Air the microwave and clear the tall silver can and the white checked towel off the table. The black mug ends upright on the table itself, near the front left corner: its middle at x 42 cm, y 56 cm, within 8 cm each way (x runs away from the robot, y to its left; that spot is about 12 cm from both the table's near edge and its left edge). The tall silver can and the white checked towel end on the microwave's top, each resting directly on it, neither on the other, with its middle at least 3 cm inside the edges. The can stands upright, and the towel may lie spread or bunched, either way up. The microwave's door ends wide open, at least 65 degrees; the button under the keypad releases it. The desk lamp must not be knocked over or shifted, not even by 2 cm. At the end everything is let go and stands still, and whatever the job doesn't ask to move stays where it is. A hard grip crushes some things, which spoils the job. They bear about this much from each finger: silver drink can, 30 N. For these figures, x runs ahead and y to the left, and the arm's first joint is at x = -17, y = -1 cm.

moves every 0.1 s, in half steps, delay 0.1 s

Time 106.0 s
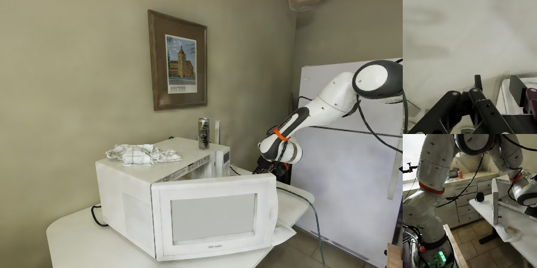C513 R566621493466590527440502420046e634495398

R501498498500500500536
R501498498500500500527
R501498498500500500517
R501498498500500500507
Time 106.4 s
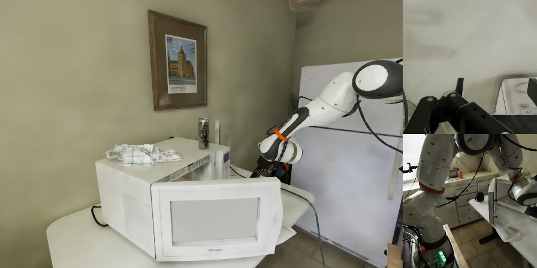C513 R566621493466590527440502420084e634495398

hold
hold
hold
hold
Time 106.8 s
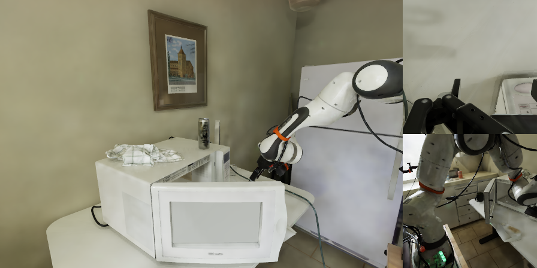C513 R566621493466590527440502420088e634495398

hold
hold
hold
hold
